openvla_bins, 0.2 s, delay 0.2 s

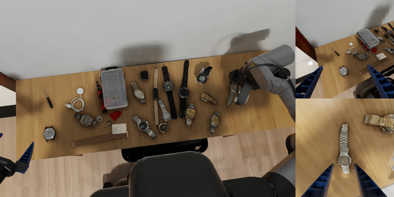R 374 -57 1029, 0 22 98, -94 -34 7, 46. L -407 133 759, 22 -62 75, 96 26 -7, 101. Camera 1031, 0 -22 -97

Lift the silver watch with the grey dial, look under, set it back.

128 131 139 128 129 128 115 128 128 128 128 128 128 255
